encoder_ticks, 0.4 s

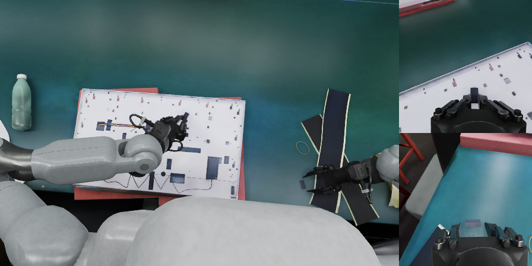R joints 59 7 -144 94 14 29 -44, 212 -370 19, -18 48 -86, 94 34 -1, 48. L joints 17 -36 59 -126 -82 22 -56, 384 74 109, 61 -26 -75, -43 -90 -3, 14. Camera 115 -2 1073, 22 2 -97, 9 -100 0
2717,2127,414,3113,2203,2381,1551,48,2241,1639,2717,618,1110,2301,1410,14

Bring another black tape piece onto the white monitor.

2669,2160,432,3112,2210,2383,1585,48,2241,1639,2717,618,1110,2301,1410,0
